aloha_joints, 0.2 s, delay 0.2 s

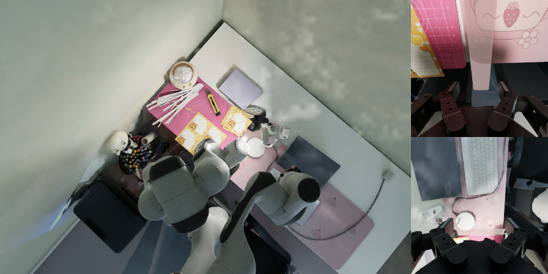R joints -3 -40 -4 -153 -3 114 40, 332 -176 310, 1 1 -100, -100 0 -1, 85. L joints -22 1 -1 -168 -18 141 -50, 179 26 35, -47 0 -88, -2 -100 2, 65. Camera 207 111 1483, 5 4 -100, 65 -76 0
[-0.391, 0.020, -0.020, -2.931, -0.316, 2.466, -0.879, 0.77, -0.047, -0.698, -0.074, -2.678, -0.045, 1.983, 0.704, 1.00]

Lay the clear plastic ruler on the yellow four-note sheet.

[-0.391, 0.019, -0.022, -2.920, -0.317, 2.427, -0.901, 0.76, -0.047, -0.698, -0.074, -2.678, -0.045, 1.983, 0.704, 1.00]
